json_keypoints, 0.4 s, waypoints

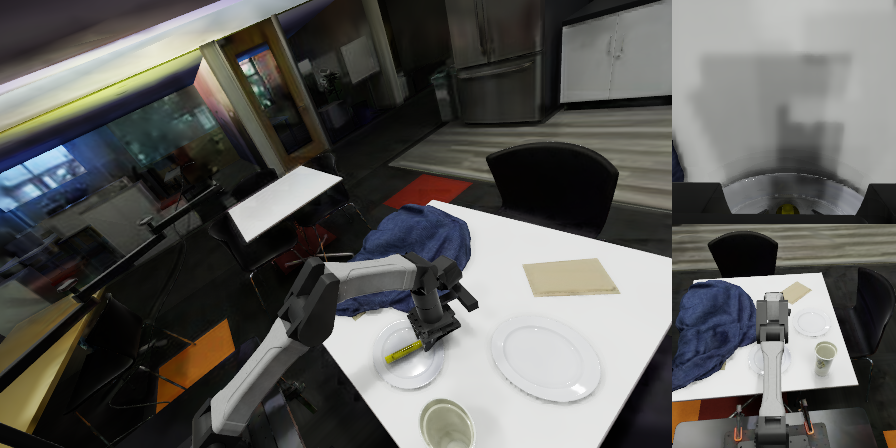R 458 -29 17, -2 0 -100, -35 -94 0, 36. Camera 260 -397 692, 29 81 -50, 76 -52 -39
{"arm": {"points": [460.7, -29.8, 136.5, 468.0, -3.1, 16.5, 448.7, -55.7, 16.6]}}

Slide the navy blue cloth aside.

{"arm": {"points": [458.0, -7.3, 185.0, 461.3, 23.3, 64.9, 450.9, -38.0, 65.1]}}
